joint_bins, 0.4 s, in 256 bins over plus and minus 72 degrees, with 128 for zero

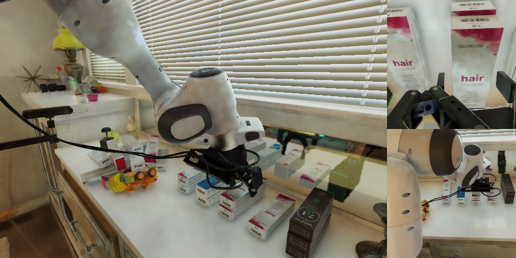R joints -5 26 -7 -119 22 167 -30, 661 -161 58, 38 -4 -92, 3 100 -4, 67. Camera 215 -469 388, 63 72 -28, 75 -66 -2

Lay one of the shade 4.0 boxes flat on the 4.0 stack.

133 118 123 123 123 123 133 195
